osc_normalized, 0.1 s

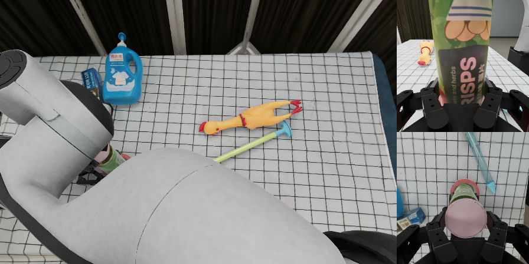R 426 215 245, -1 1 -100, -100 0 1, 61. L 427 219 87, -4 -98 -18, -100 4 0, 59. Camera 241 -44 852, 36 2 -93, 2 -100 -1

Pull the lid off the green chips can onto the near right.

[0.000, 0.000, 0.000, 0.000, 0.000, 0.000, 0.51, -0.003, 0.003, -0.006, 0.006, -0.001, -0.010, 0.53]
